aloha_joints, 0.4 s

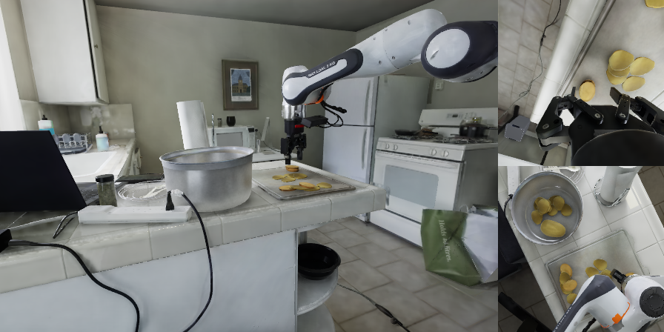R joints -10 46 1 -62 -3 110 -10, 761 -138 47, 2 -4 -100, -2 100 -4, 82. Camera 219 692 243, 67 -71 -21, -73 -68 -3
[-0.171, 0.798, 0.010, -1.073, -0.061, 1.914, -0.182, 0.93]

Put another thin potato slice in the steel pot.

[-0.177, 0.510, 0.049, -1.540, -0.071, 2.084, -0.336, 0.95]
